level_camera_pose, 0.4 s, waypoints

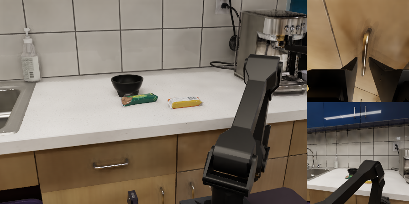R 294 505 918, 6 32 95, -8 -94 32, 22. Camera 572, 0 35 94, 100 0 0
R573626479506532595492406532022

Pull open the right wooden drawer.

R574626480506532595492406532000
